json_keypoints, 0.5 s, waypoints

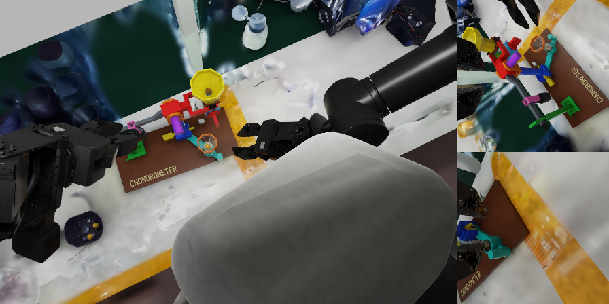R 311 -54 94, 34 45 -82, -79 62 1, 33. L 340 156 363, 38 -32 -87, 64 76 0, 21. Camera 145 34 873, 19 -7 -98, -34 -94 0
{"right": {"points": [269.7, -108.7, 193.0, 331.9, -70.5, 94.1, 289.9, -37.7, 94.8]}, "left": {"points": [294.4, 194.1, 466.5, 353.4, 171.1, 362.6, 327.3, 140.1, 362.5]}}

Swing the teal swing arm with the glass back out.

{"right": {"points": [291.4, -144.0, 201.1, 349.1, -98.7, 102.5, 302.7, -71.5, 102.5]}, "left": {"points": [294.5, 193.8, 466.7, 353.6, 171.1, 362.8, 327.4, 139.9, 362.7]}}
